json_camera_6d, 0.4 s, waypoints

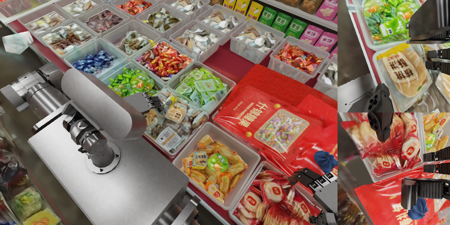R 491 306 705, -1 56 83, -8 83 -56, 102, tips -59 -38 150, -92 -154 147, -69 -175 144, -6 -90 65. L -116 19 1004, -6 58 81, 54 -66 52, 120, tips -61 51 146, -90 184 128, -69 212 123, -11 105 33. Camera 1009, 0 -54 -84
{"right": {"position": [0.491, 0.306, 0.705], "rotation": [0.997, 0.073, -0.040, -0.083, 0.827, -0.556], "gripper": 0.102, "thumb": [-0.059, -0.038, 0.150], "index": [-0.092, -0.154, 0.147], "middle": [-0.069, -0.175, 0.144], "ring": [-0.006, -0.090, 0.065]}, "left": {"position": [-0.116, 0.019, 1.004], "rotation": [-0.839, -0.468, 0.277, 0.541, -0.663, 0.518], "gripper": 0.120, "thumb": [-0.061, 0.051, 0.146], "index": [-0.090, 0.184, 0.128], "middle": [-0.069, 0.212, 0.123], "ring": [-0.011, 0.105, 0.033]}}

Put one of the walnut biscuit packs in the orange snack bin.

{"right": {"position": [0.488, 0.306, 0.705], "rotation": [0.997, 0.064, -0.043, -0.077, 0.830, -0.553], "gripper": 0.105, "thumb": [-0.059, -0.039, 0.150], "index": [-0.091, -0.153, 0.147], "middle": [-0.068, -0.175, 0.144], "ring": [-0.006, -0.090, 0.065]}, "left": {"position": [-0.115, 0.024, 1.003], "rotation": [-0.835, -0.499, 0.232, 0.545, -0.694, 0.470], "gripper": 0.117, "thumb": [-0.061, 0.053, 0.145], "index": [-0.089, 0.183, 0.128], "middle": [-0.069, 0.212, 0.123], "ring": [-0.011, 0.105, 0.033]}}
